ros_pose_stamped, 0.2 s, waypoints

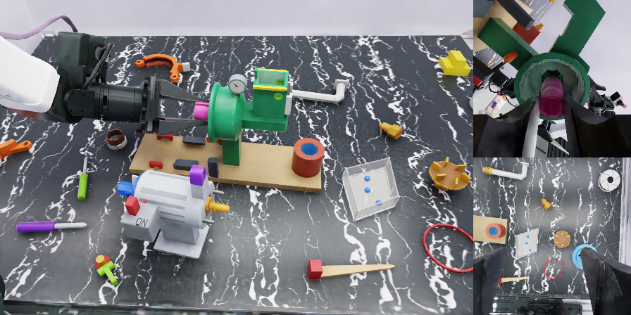R 289 -276 336, 74 3 -67, 3 -100 0, 91. L 319 83 117, 24 -91 -33, 69 -7 72, 28. Camera -104 -8 483, 67 5 -74, 6 -100 -2
right_pose: {position: {x: 0.2891, y: -0.2761, z: 0.3358}, orientation: {x: -0.915, y: -0.015, z: -0.404, w: 0.007}}
right_gripper: {position: 0.0908}
left_pose: {position: {x: 0.3194, y: 0.0829, z: 0.1167}, orientation: {x: 0.720, y: 0.380, z: -0.129, w: 0.566}}
left_gripper: {position: 0.0276}

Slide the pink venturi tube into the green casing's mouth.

right_pose: {position: {x: 0.2892, y: -0.2761, z: 0.3357}, orientation: {x: -0.914, y: -0.016, z: -0.404, w: 0.007}}
left_pose: {position: {x: 0.3230, y: 0.0832, z: 0.1130}, orientation: {x: 0.719, y: 0.391, z: -0.120, w: 0.561}}
left_gripper: {position: 0.0000}
